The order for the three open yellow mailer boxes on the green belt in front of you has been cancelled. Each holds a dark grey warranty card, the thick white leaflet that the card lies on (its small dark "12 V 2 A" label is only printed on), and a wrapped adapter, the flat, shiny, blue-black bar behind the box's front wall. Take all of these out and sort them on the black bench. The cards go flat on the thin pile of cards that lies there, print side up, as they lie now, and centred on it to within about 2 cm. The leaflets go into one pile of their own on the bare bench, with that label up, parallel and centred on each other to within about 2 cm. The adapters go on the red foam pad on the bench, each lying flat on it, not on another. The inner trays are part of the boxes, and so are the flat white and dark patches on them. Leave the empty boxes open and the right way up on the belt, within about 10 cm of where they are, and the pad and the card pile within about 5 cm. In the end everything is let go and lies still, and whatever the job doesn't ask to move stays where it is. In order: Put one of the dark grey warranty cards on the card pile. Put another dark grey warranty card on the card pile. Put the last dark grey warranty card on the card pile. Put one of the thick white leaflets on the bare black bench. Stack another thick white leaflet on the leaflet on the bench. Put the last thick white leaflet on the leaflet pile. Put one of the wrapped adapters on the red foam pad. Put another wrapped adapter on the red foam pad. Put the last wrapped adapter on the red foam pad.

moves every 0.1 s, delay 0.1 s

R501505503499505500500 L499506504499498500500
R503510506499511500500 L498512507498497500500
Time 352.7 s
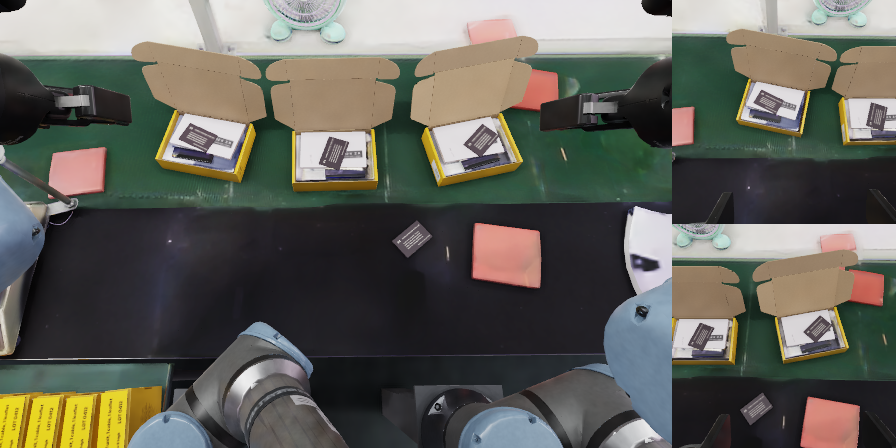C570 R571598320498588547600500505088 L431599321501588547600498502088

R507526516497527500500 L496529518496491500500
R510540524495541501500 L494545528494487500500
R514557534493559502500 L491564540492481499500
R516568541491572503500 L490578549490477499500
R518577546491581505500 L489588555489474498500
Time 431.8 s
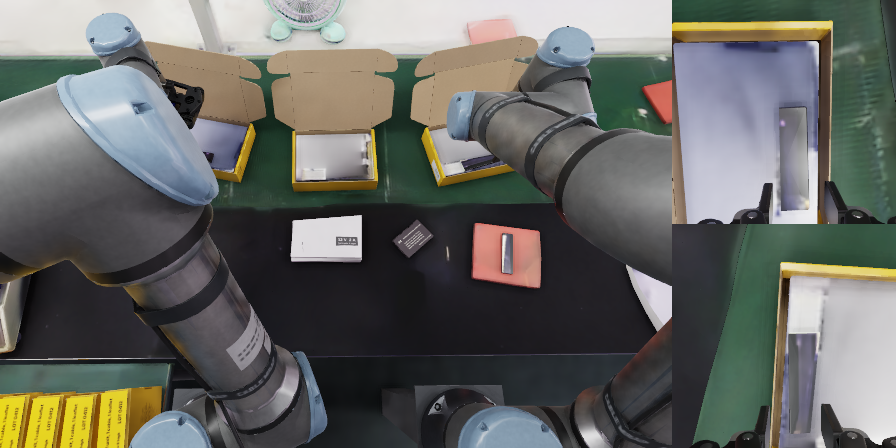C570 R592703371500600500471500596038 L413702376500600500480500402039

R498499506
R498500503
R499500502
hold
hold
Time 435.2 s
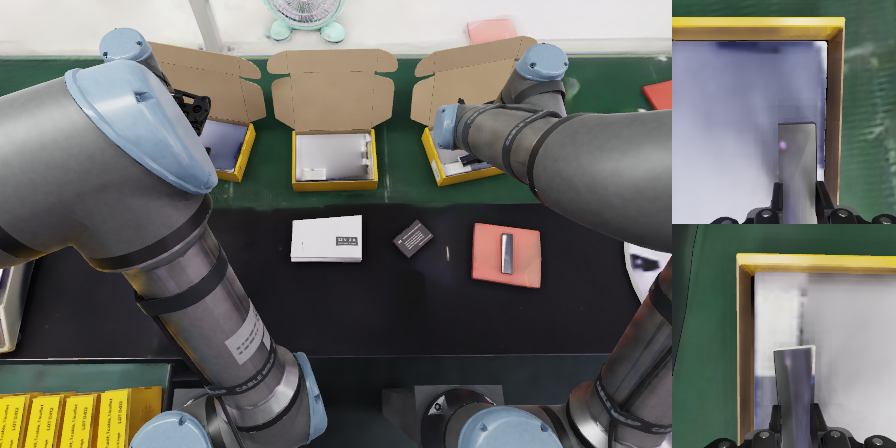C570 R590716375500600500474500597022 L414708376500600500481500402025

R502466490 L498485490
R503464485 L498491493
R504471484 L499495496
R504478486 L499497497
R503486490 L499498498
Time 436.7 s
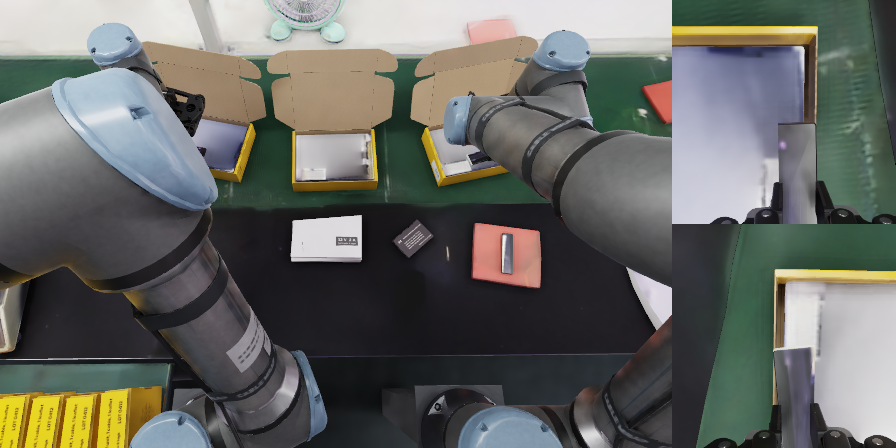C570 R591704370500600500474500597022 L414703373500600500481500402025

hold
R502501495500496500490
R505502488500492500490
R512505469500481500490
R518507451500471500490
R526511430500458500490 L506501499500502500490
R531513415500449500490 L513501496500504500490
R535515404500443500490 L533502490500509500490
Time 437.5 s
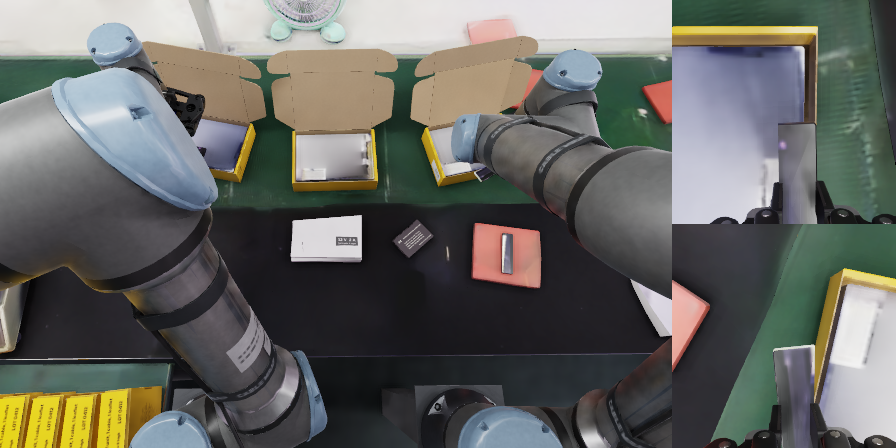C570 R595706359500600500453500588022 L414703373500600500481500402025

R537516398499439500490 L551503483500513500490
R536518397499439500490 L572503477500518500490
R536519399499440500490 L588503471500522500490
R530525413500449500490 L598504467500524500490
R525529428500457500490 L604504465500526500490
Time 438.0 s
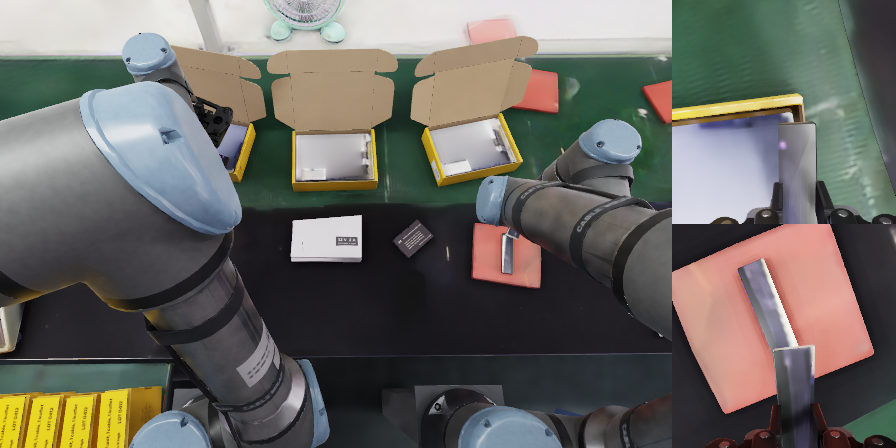C570 R606711330500600500411500545022 L430705368500600500467500406025

R517531450500471500490 L607504464500527500490
R511531468500481500490 L609504463500527500490
R506524481500490500490 L610505463500528500490
R503518490500495500490 L610505463500528500490
R501511495500497500516 L610505462500528500490
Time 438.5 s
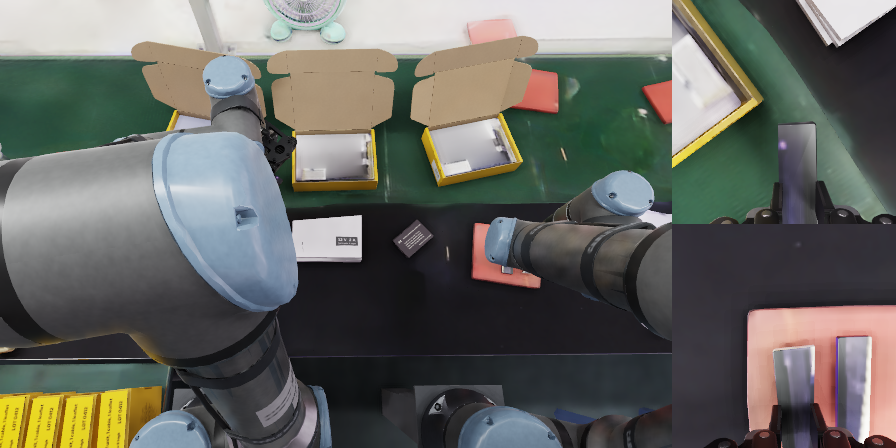C570 R612720315500600500401500515022 L466706357500600500440500420025

R501506497499499500516 L610505462500528500490
R500504499499499500516 L610504462500527500490
R500502499499500500516 L610504462500527500490
R501496500500500500513 L610505462500527500490
R502491500 L610506462500528500490
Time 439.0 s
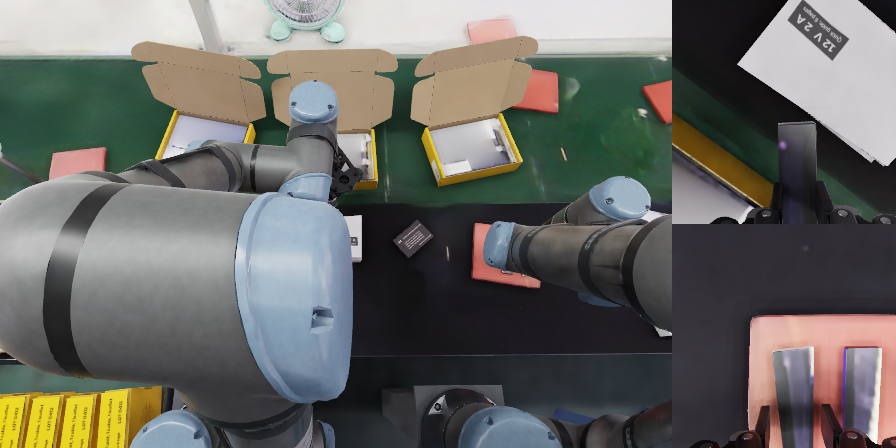C570 R612721314500600500401500514038 L499708346500600500420500440025

R512478502 L610506463500528500490
R523467504 L610506463500528500490
R543456507500500500540 L610506462500528500490
R561448510500500500540 L610506462500527500490
R576444511500500500540 L610506462500527500490
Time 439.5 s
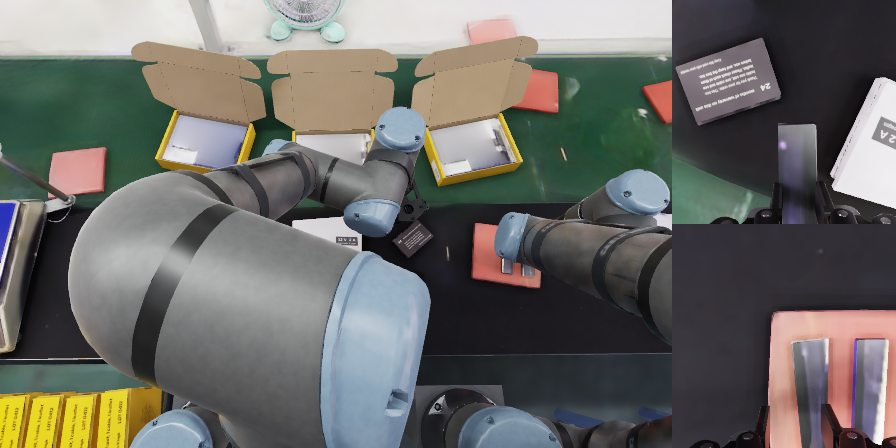C570 R617715315500600500401500514038 L529709337500600500407500463025

R587442512500500500540 L610506462500527500490
R584446511500500500539 L610506462499528500490
R579451510501500500525 L610506462499528500490
R560462507501500500511 L606508464499527500490
R544473505501500500510 L602510465500526500490
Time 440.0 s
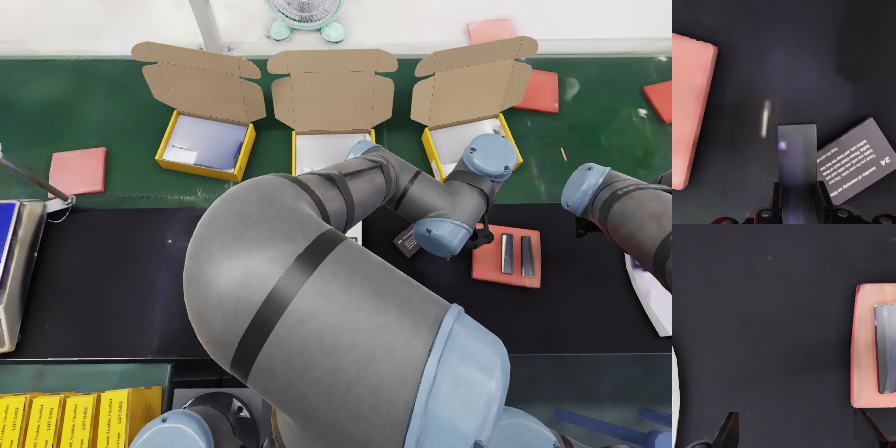C570 R641699319500600499401500514082 L563711327500600500400500491025

R527483503 L575509473500519500490
R515490502 L550507481500513500490
R508494501 L528504489500507500490
R503497501 L514502494500503500490
R501498501 L506501497
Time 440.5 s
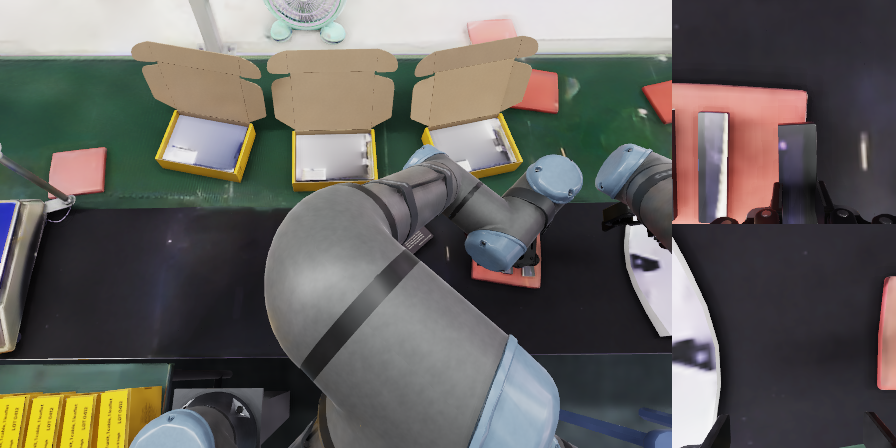C570 R649694320500600500401500514088 L584713320500600500400500509025

L503501498
hold
hold
hold
hold
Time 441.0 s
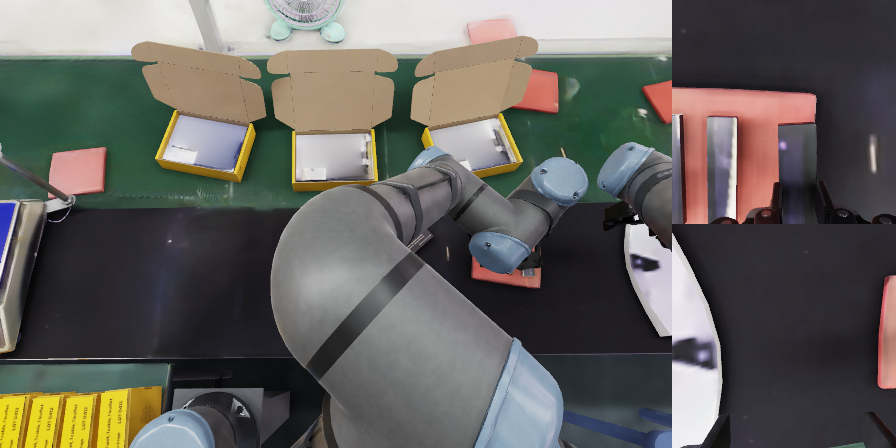C570 R649694320500600500401500514088 L585714319500600500401500510025

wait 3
R502494500
R503487500
R507471500 L501501500
R511456500 L503502500500501500490
R513450499 L507507498500503500490
R514448499 L510511497500504500490
R511459499 L512516496500504500490
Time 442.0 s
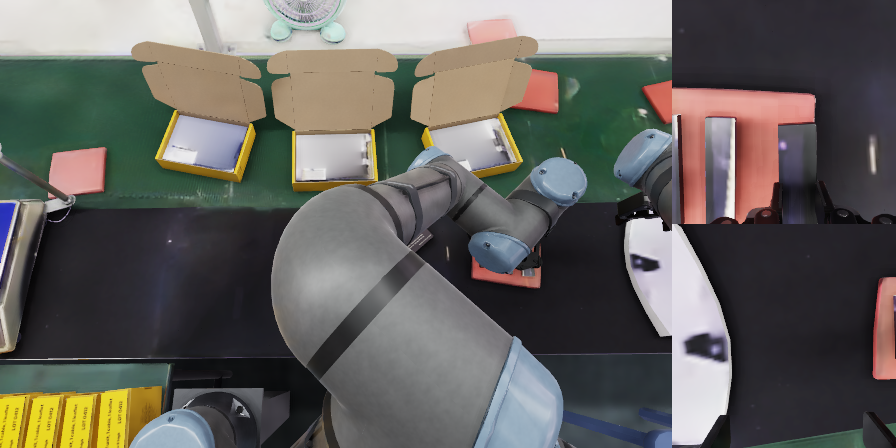C570 R651685320500600500401500514088 L585714319500600500401500510025

R508471499 L513518496500504500490
R505483499 L510518497500503500490
R504491499 L508516498
R503495500 L505512499500502500514
R502497500 L503508500500501500514
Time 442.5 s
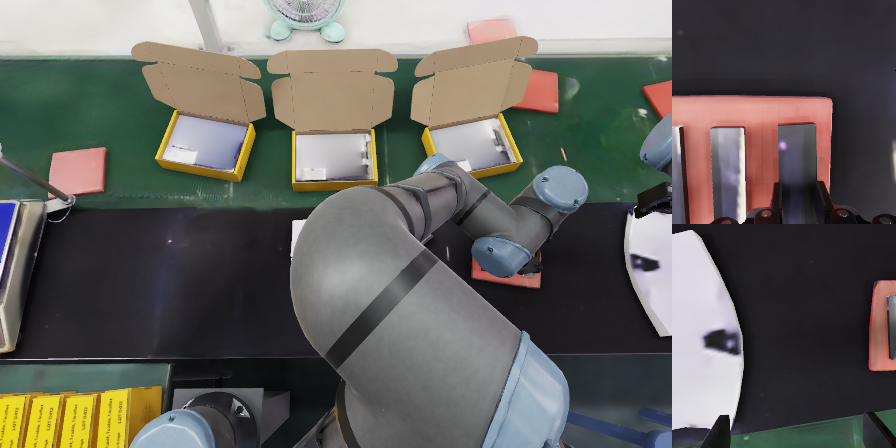C570 R653676320500600500401500514088 L588719318500600500401500514025

L502505500500501500514
L502502500500501500514
L502501500500500500509
hold
hold
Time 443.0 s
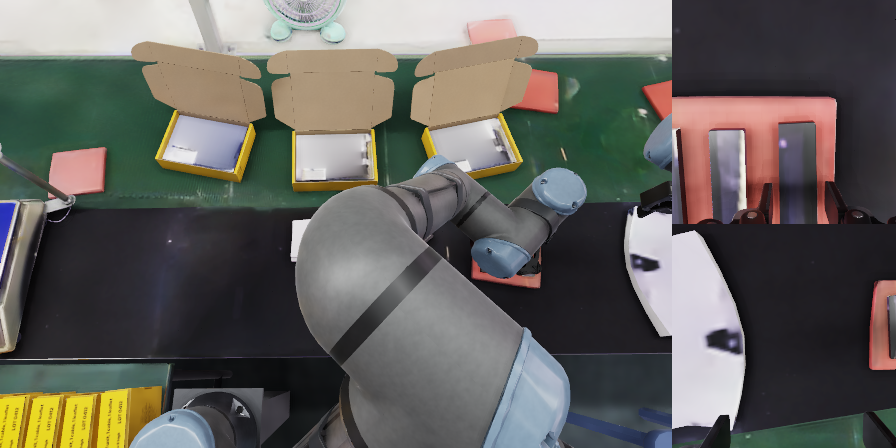C570 R654676320500600500401500514088 L588721318500600500401500515039

hold
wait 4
L499495500
L499491500
L492478502
L485466504
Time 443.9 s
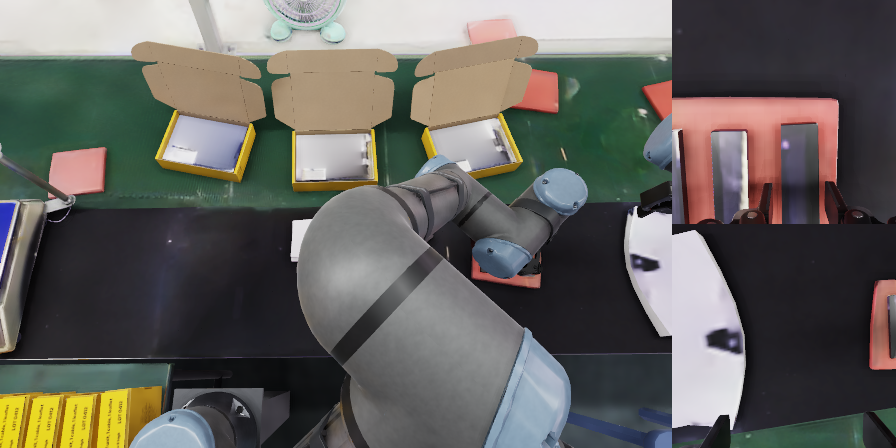C570 R654676320500600500401500514088 L589720318499600499401499514039

L469453508501500500540
L454444511500500500540
L441439514500500500540
L433437515500500500540
L437444514500500500537
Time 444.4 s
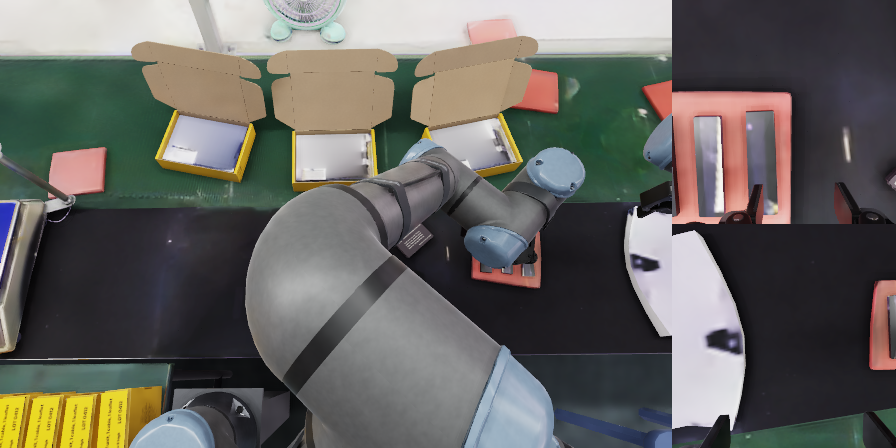C570 R654676320500600500401500514088 L579707320499600499401499514059

L443451512501500500522
L459465509501501500509
L472477506501501500510
L483486504
L491493502
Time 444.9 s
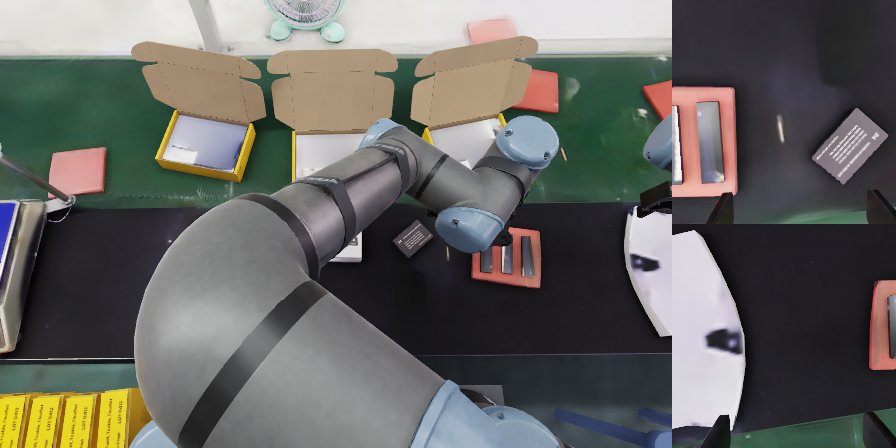C570 R654676320500600500401500514088 L563693323499600500401499515088

L495496501
L497497501
L498498501
L499498500
L499499500
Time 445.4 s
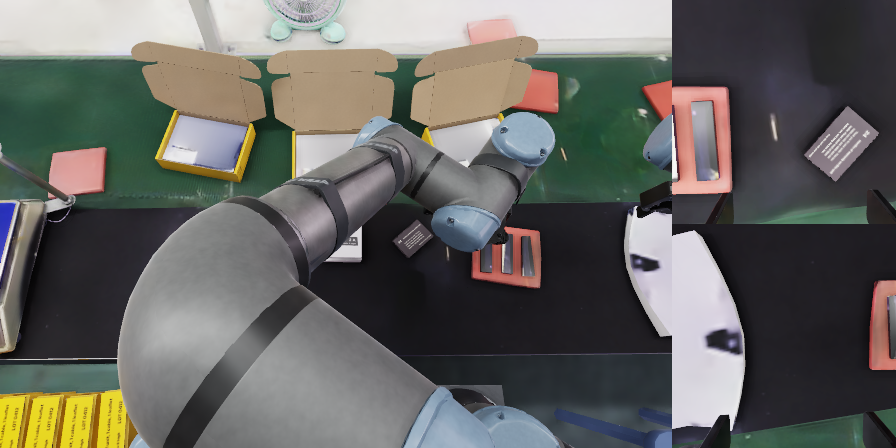C570 R654676320500600500401500514088 L562692323499600500401499515088

hold
hold
hold
hold
hold
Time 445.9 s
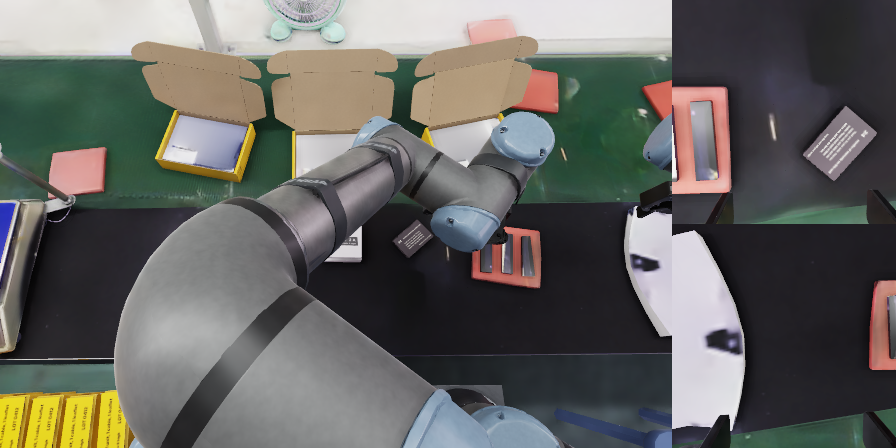C570 R654676320500600500401500514088 L562692323499600500401499515088

hold
hold
hold
hold
hold
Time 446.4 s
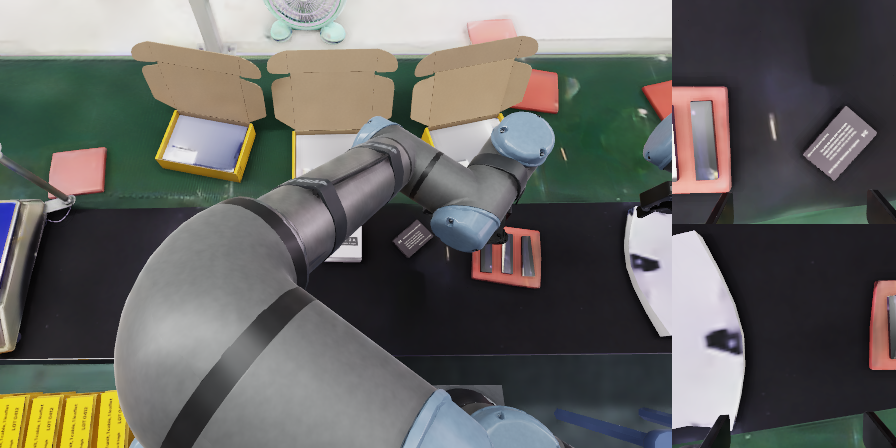C570 R654676320500600500401500514088 L562692323499600500401499515088

hold
hold
hold
hold
hold
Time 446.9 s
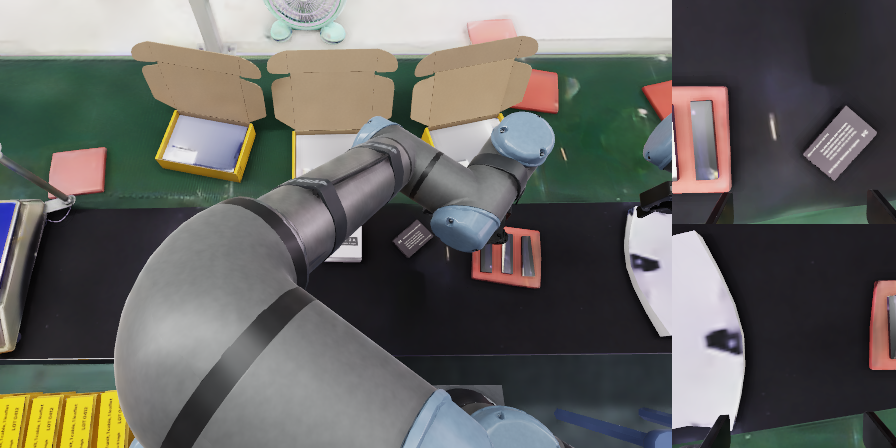C570 R654676320500600500401500514088 L562692324499600500401499515088

done
